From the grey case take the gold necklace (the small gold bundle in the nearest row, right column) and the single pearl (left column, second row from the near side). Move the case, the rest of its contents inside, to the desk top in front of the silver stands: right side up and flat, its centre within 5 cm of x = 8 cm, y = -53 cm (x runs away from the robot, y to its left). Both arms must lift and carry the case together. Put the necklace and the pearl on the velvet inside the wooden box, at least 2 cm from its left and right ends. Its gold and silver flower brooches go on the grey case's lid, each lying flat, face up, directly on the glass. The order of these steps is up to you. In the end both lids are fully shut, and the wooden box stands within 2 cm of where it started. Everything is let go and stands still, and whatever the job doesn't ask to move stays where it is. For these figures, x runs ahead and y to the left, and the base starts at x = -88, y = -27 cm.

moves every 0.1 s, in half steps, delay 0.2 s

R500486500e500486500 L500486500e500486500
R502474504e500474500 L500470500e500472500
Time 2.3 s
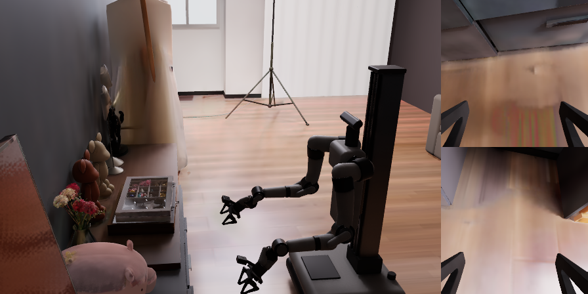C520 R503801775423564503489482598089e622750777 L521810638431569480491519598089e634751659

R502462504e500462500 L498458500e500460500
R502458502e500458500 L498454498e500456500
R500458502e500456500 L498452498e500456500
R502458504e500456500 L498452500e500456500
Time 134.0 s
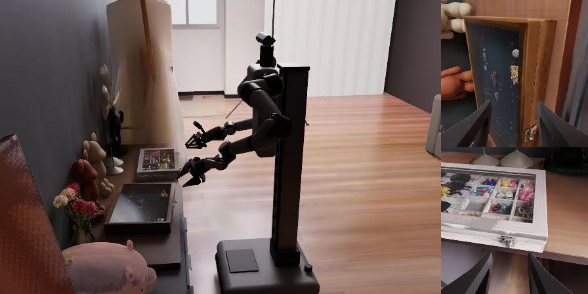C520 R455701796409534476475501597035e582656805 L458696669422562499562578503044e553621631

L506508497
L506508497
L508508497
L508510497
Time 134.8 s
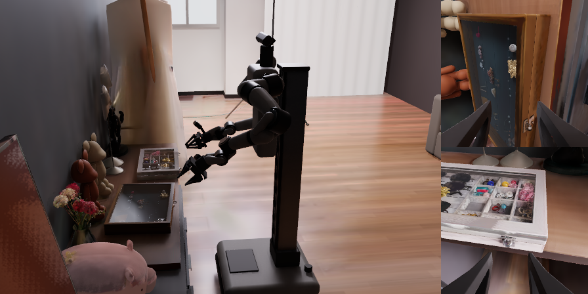C520 R455701796409534476475501597035e582656805 L459695668423564499564577503044e552616629

hold
hold
hold
hold
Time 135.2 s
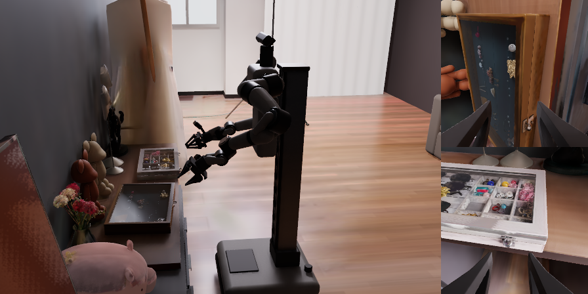C520 R455701796409534476475501597035e582656805 L459695668423564499564577503044e552616629

hold
hold
hold
hold
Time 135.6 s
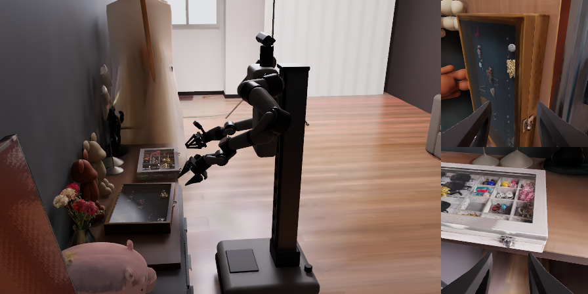C520 R455701796409534476475501597035e582656805 L459695668424564499564576503044e552616629

hold
hold
hold
hold
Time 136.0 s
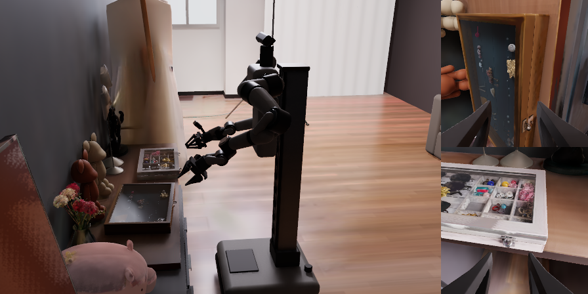C520 R455701796409534476475501597035e582656805 L459695668424564499564576504044e552616629

done
